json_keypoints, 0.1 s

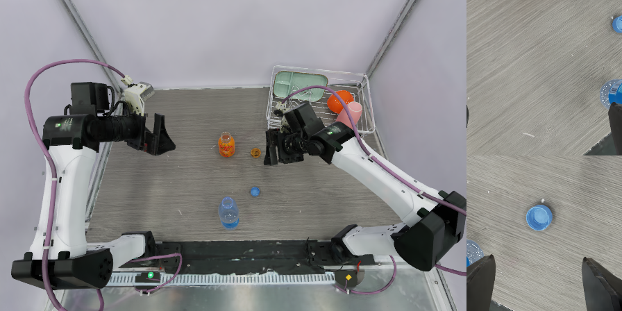R 253 -99 188, 41 41 -81, 29 -90 -31, 54. L 257 224 307, 52 -56 -64, -53 -80 27, 87. Camera -115 16 852, 50 2 -87, -1 -100 -2
{"right": {"points": [204.2, -148.4, 286.0, 242.4, -65.2, 199.8, 264.1, -132.6, 176.6]}, "left": {"points": [194.9, 291.6, 383.9, 228.7, 181.1, 321.2, 285.7, 266.9, 292.2]}}

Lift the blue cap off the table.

{"right": {"points": [210.4, -119.1, 266.7, 230.0, -50.6, 163.3, 257.4, -118.0, 150.3]}}
